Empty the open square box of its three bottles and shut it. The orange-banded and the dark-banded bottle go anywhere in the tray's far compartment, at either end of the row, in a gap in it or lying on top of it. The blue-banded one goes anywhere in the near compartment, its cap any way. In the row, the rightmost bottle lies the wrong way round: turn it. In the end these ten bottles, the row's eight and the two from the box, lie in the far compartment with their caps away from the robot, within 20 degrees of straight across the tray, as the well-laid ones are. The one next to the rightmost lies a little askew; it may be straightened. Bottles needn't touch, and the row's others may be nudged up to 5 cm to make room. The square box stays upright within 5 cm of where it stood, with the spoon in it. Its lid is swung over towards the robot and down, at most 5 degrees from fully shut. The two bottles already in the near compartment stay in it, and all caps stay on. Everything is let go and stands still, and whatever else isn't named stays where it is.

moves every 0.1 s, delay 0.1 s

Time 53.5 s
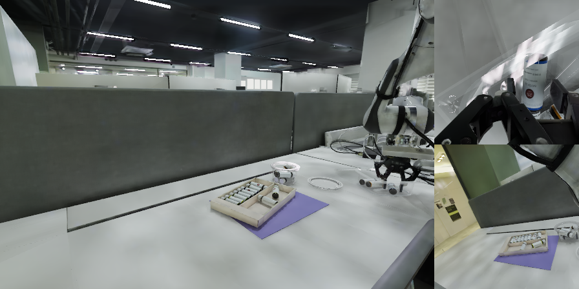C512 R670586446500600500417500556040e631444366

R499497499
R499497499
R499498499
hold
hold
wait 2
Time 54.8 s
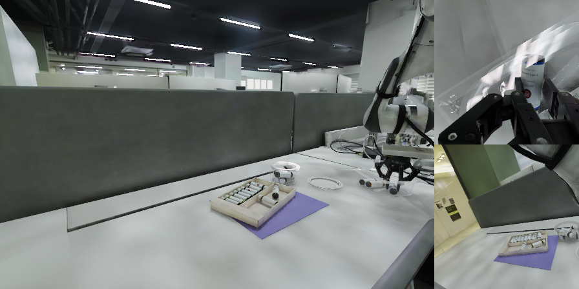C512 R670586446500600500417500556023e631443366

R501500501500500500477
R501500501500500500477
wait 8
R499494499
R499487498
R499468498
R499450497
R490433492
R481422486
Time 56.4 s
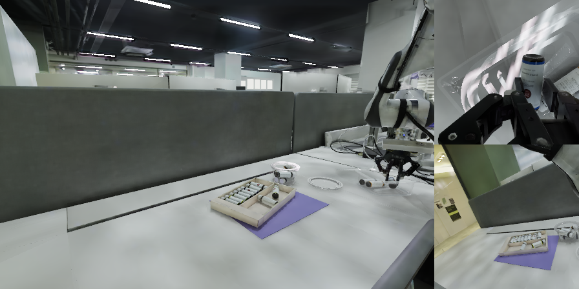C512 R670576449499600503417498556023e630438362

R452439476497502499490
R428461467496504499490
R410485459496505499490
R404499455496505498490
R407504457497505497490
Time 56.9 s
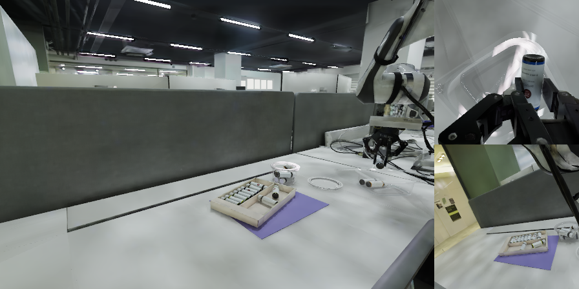C512 R645561443497600501418497557023e622426351

R411504460498505497490
R413502462499505497490
R414501464500505497490
R414501466501505497490
R414501466501506497490
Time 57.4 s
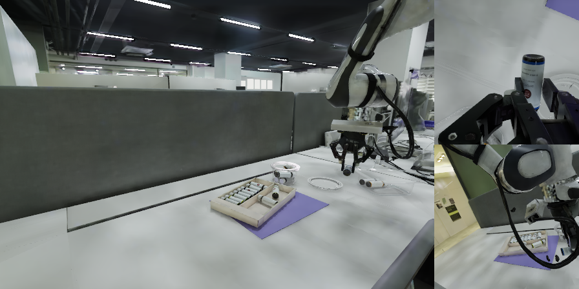C512 R609563432498600499420499560023e610422343

R414502467501506497490
R414502468501506497490
R415503470501505498490
R415503471501505498490
R416503473501505498490
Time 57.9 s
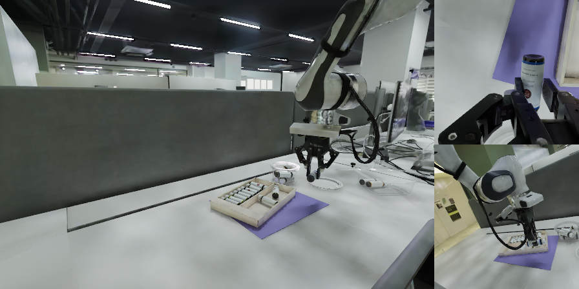C512 R574564420498600499423499564023e599421336

R415504476501506497490
R416506479501506497490
R417510480500505496490
R432519484499505496490
R447527488499504495490
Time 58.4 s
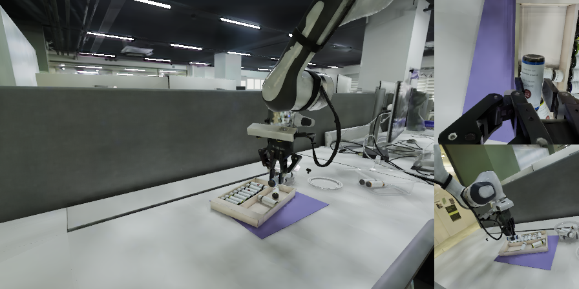C512 R540564409496600501426496567023e590424332

R470531495499504495490
R486532500499503495490
R496526503499503496490
R499520504500502497490
R499513504500502497490
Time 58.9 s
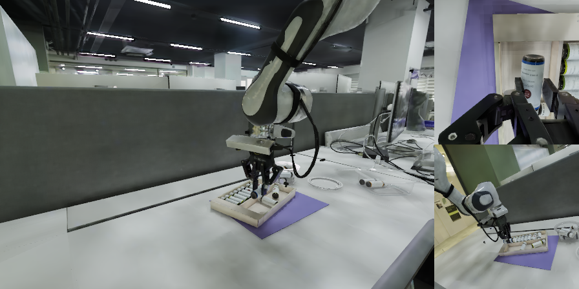C512 R532572407498600500427499568023e583429333

R499509503
R499507503
R500506502
R500506501
R500506501
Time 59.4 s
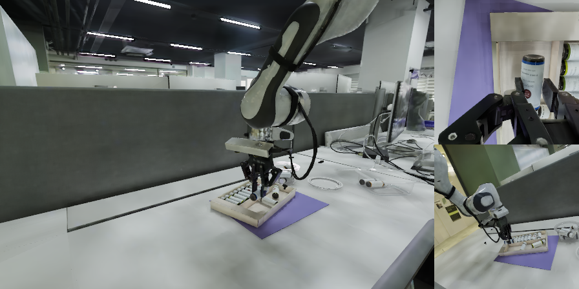C512 R532573408499600500427499568023e582431334

R501505501
R501504500
R501502500
hold
hold
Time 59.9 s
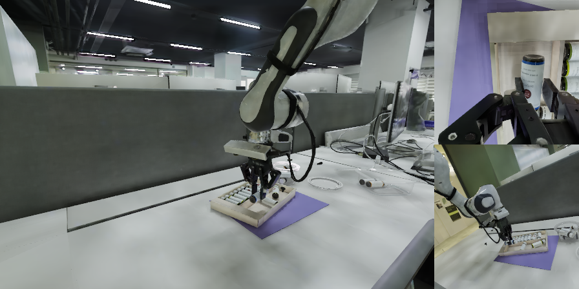C512 R531575408500600500428500570023e581432335

R502498500
R502498500
R502498499
R501499499
R500499498
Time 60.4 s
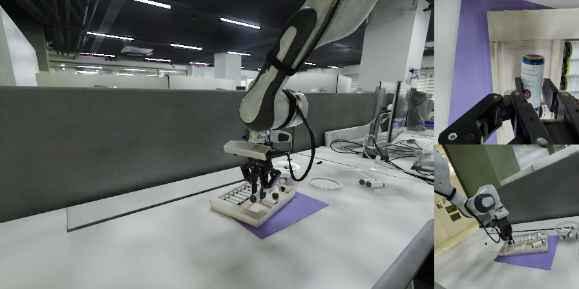C512 R532575408501600500428500569023e580432334

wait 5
R499503500
R498508501
R497515501
R497522502
R496527502
R495528503
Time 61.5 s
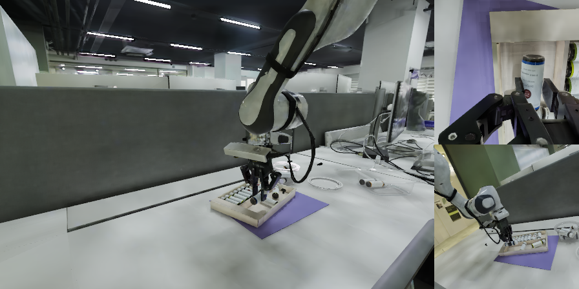C512 R533578407502600499428502569023e579434335

R494525504
R493521505502501503490
R493517506502501504490
R493514506502501504490
R493511505501501504490
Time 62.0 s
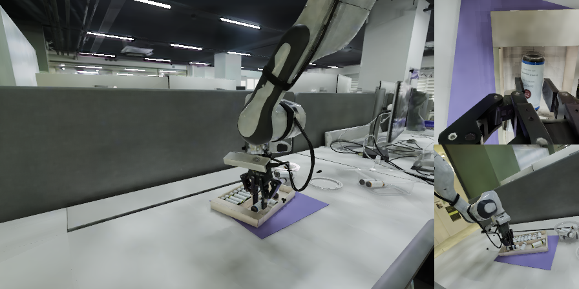C512 R533583407504600499427504569023e577437337

R494509504501501504490
R495508504501501504490
R495507503501501504490
R496507502501501504490
R496507502501501504490
R496507502501501504490
R497507502501501504490
R497507502501501504490
R498506502501501504490
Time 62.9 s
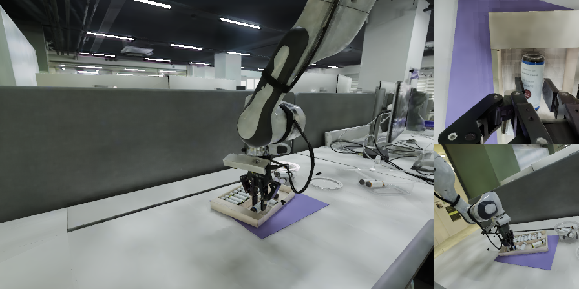C512 R532584407502600499428502569023e577438337

R499504501
hold
hold
hold
hold
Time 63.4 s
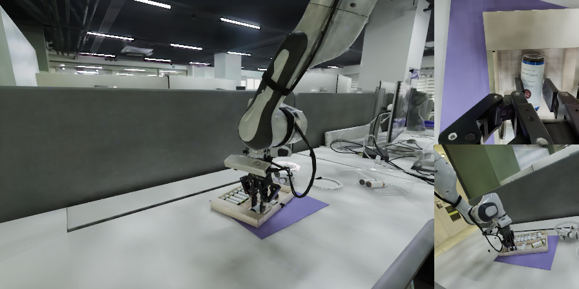C512 R532586408500600500428500569023e577438338

hold
R500499499500500500514
R500499499500500500510
R500499499500500500510
hold
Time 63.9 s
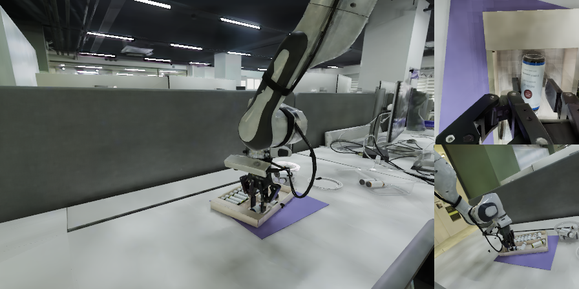C512 R532586408500600500428500569033e577438338

R501499499
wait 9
R502493499
R502487498
R502468498
R502451499
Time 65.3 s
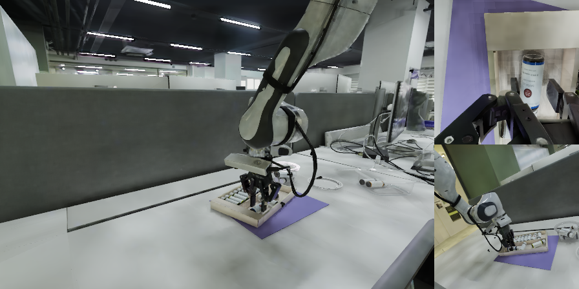C512 R531583408499600500428499569032e579436337

R505442510501488500500
R509439520502476500500
R515457535503461502500
R521478547503450503500
R523496555502443504500
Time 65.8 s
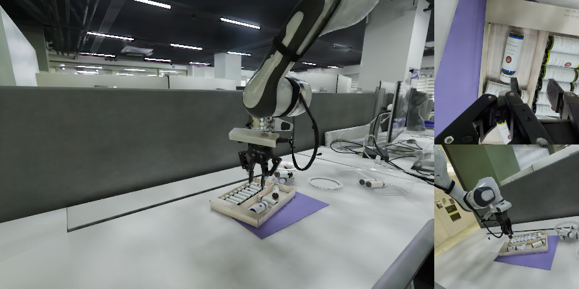C512 R533564416493600503411492544032e587429337

R521505561501440505500
R516509564500438506500
R512512566499437507500
R509514567497438507500
R507515567496440507500
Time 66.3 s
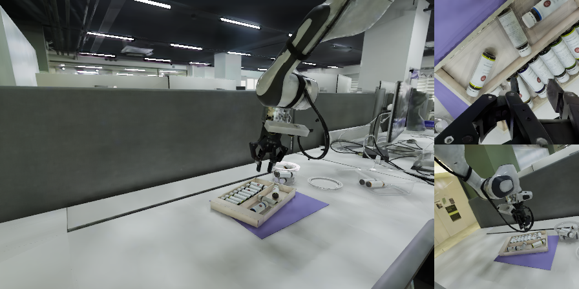C512 R542562436484599495406483470032e598434350

R504518559496449505500
R501522552496457504500
R497527536497471502500
R495530525498481501500
R495528515499489499500
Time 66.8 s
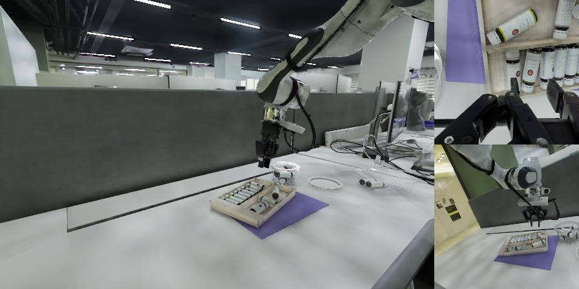C512 R544566451482597483434475429032e603448364

R497524509499494498500
R499516507499497498500
R501511506499498498500
R502508506499498497500
R503508505499498497500
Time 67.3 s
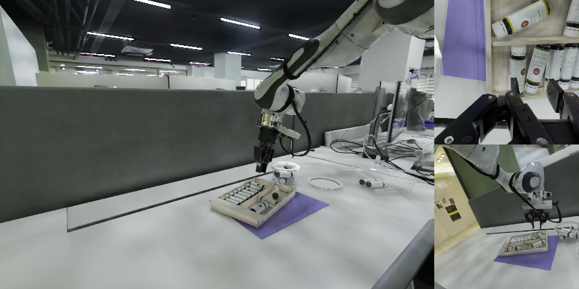C512 R542570452482597482437475427032e602453366

R503508505499498497500
R503509504499498497500
R502509505
R501506504
R500503503
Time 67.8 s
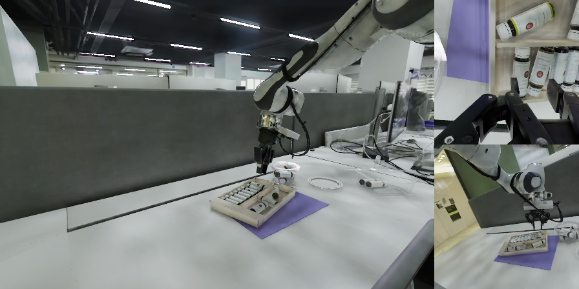C512 R543572452484597481438475425032e602455367

R499500502
R499498500
R499497499
R500498499
R501499498
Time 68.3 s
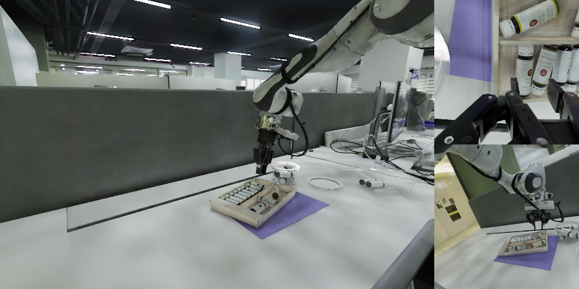C512 R542572453484597481438476426032e602457368

R501499498
R501499498
R501499498
R501499498
R501499498
R502503498499501501500
R503506499498501502500
R504512497497501503500
R504517496496502504500
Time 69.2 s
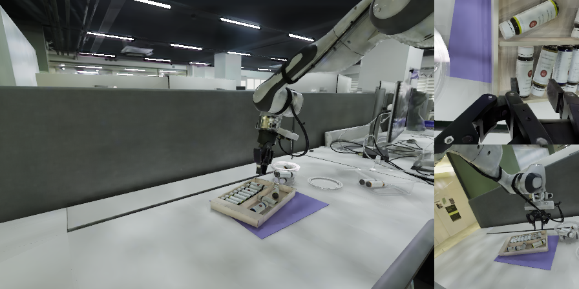C512 R544573453484597480437475427032e602458369

R501523495496502505500
R498527494496501505500
R494526494497501505500
R491524496499500505500
R490519500500500505500
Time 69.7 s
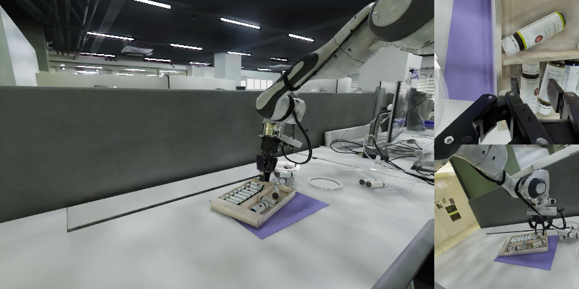C512 R545581449484595475436471429032e603461370

R490516503501500505500
R490513505502500505500
R490511507503500505500
R491509507503500505500
R492507506503500505500
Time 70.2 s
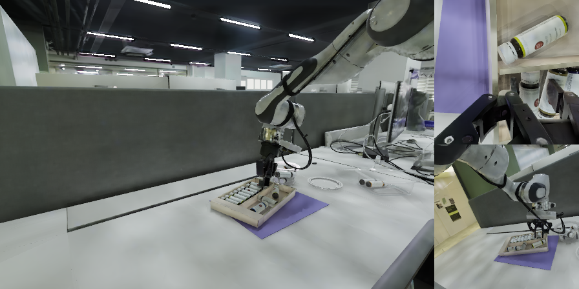C512 R545584448483595475436470429032e603463370

R493506505502500505500
R494506504502500504500
R495506503502500504500
R495505502502500504500
R495505503502500504500
R495505503502500504500
R495505503502500504500
R495505503502500504500
R496504503502500504500
R498504503
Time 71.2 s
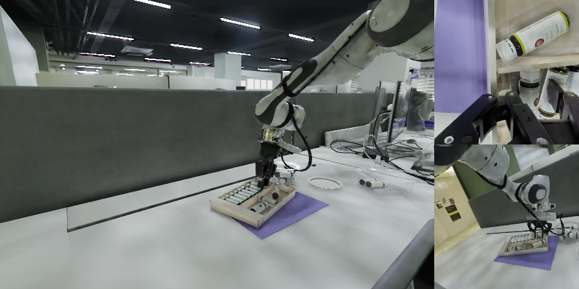C512 R543585448481595476437469429032e603463370

R500502502
hold
hold
hold
hold
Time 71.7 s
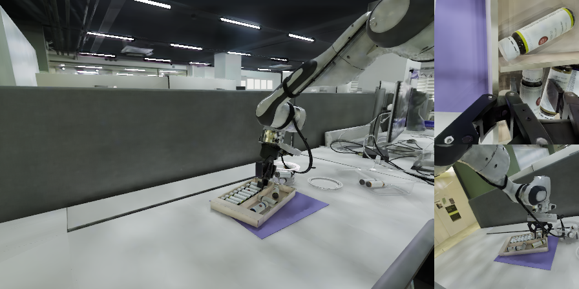C512 R543585449479595476438468429032e603463371

hold
R500499500500500499468
R500499500500500499468
R500500500500500499470
R501500500500500499477
R501500500500500499478
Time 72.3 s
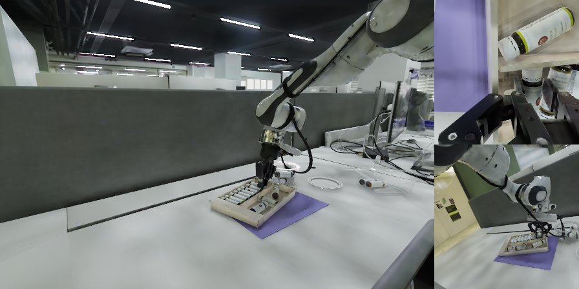C512 R543585449480595477438469428023e603462370

R501500500500500499478
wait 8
R503493500
R505487500
R508471504500504500490
R509455507500508500490
R505458506501530498490
R501466502501550497490
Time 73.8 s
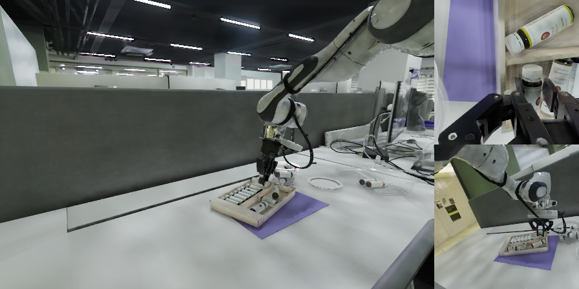C512 R545577454478596482426472439023e602458368

R498479498502565496490
R496490493501572494490
R496494490500575493490
R496495490499574493490
R497494491500555496490
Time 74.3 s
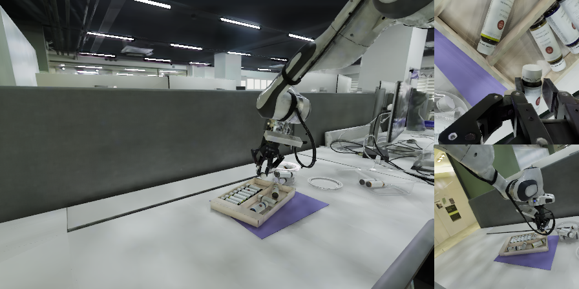C512 R544574456480598501403480511023e596449362

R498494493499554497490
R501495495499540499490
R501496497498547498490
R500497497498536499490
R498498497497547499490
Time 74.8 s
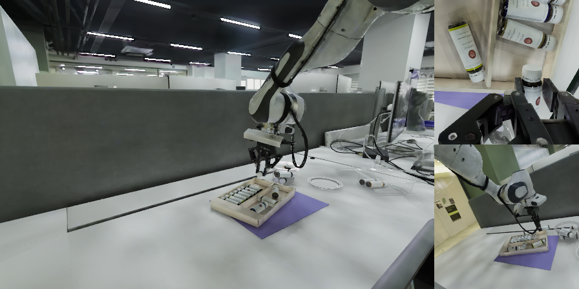C512 R543572456489599511424485563019e586447354

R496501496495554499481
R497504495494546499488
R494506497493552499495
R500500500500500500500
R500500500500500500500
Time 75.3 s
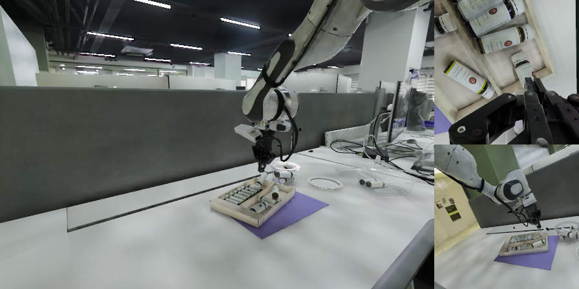C512 R543570456497599512468488594000e580448350

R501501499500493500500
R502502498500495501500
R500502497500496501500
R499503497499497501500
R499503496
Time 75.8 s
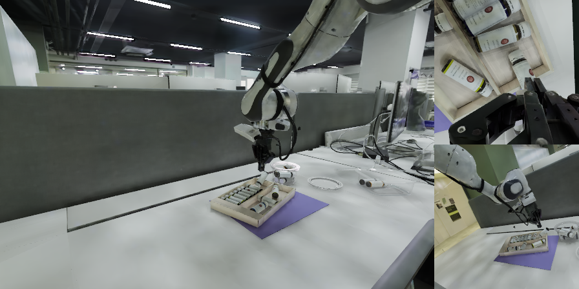C512 R543569456498599513464487592000e579448350

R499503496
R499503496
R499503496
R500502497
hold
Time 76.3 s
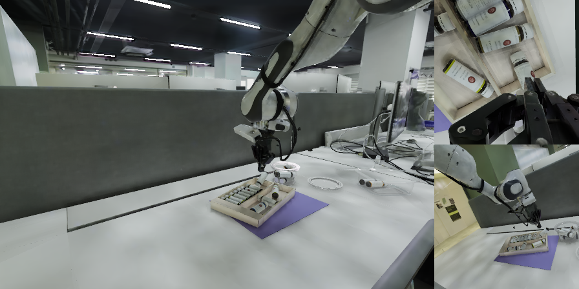C512 R543570455497599512462488592000e579448350

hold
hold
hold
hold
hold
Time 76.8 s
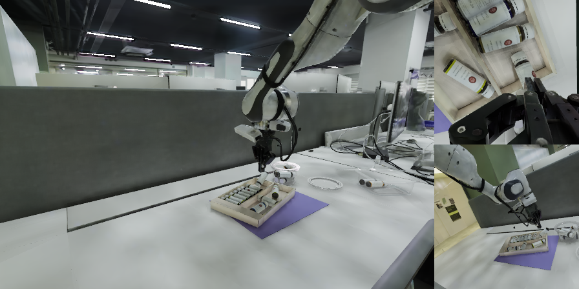C512 R543570455496599511462488592000e580448350

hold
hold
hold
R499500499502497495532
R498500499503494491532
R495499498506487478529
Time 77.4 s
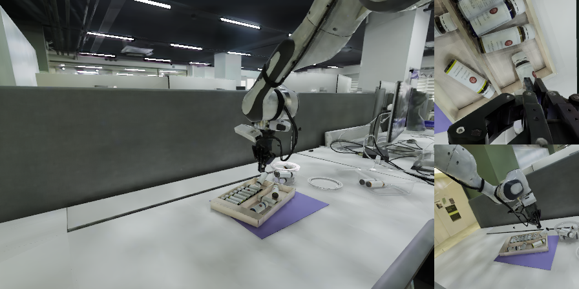C512 R543570455498599512460488591012e578448348

R494499497510482468520
R492500497514481462511
R490501498516481460500
R492501503516485467500
R496500508514489473500
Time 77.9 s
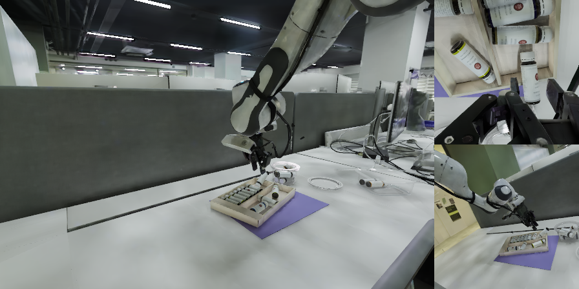C512 R539570451528591529435496576032e568452340

R500497512511494481500
R502495515510497486500
R502493514507499490500
R501493513506500493500
R499493511505501495500
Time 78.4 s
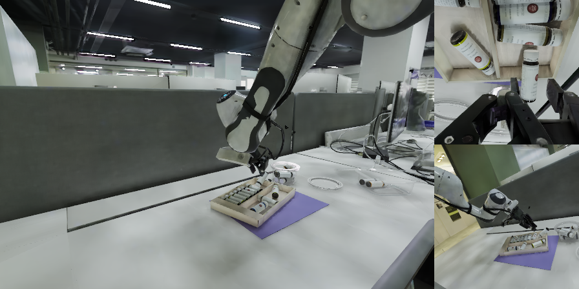C512 R540571451538584538429500571032e561457334

R498493510504501495500
R497494509504501496500
R497496507503501496500
R497498504503501497500
R499500502
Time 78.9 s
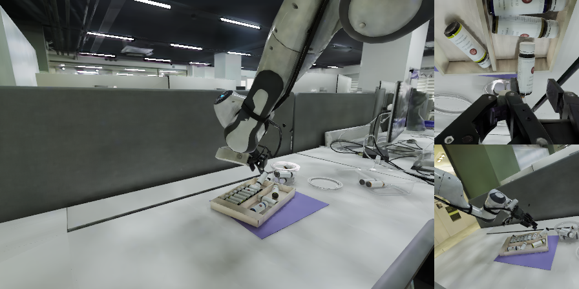C512 R539569453541582541430500571032e560459333

hold
hold
R502499500
R501498500
hold
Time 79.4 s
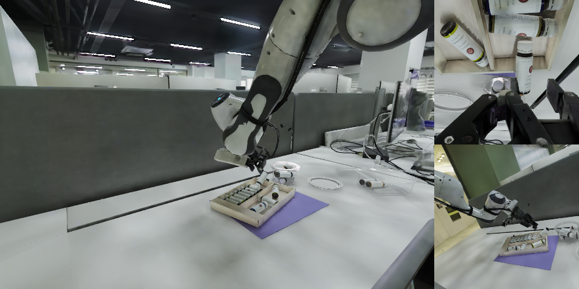C512 R539569454542580542430500572032e560461333

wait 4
R503504504499500501507
R506508509498500501507
R510515515498500501505
R513523519
R513528520
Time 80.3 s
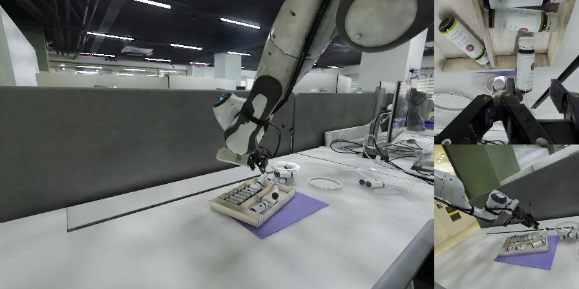C512 R542570456543581540432500573039e560462335

R510530519
R505528516
R501524514500497501500
R498519512501497501500
R496515511501497502500
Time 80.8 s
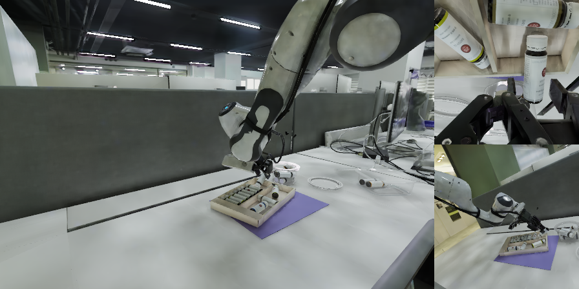C512 R547578460545581539433502574039e562467340

R495512508501497502500
R496510506501497503500
R496509505501497503500
R497508504500497503500
R498508502500497502500
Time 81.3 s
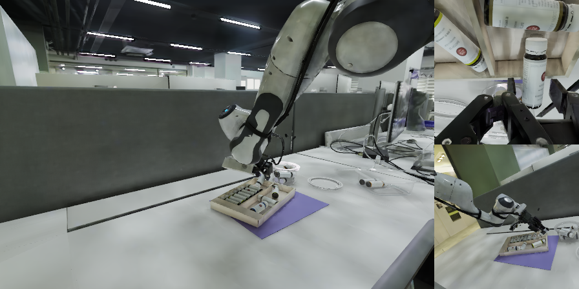C512 R547578460545580539432502573039e561468340

R498508501500498502500
R498508501500498502500
R498508501500498502500
R498508502500498502500
R498508502500498502500
R498508502500498502500
R499506501
R500504501
hold
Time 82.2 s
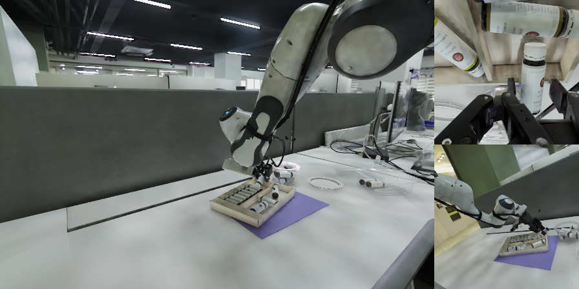C512 R547581461543581540431501572039e561469340

hold
hold
hold
hold
R500499499500500500461
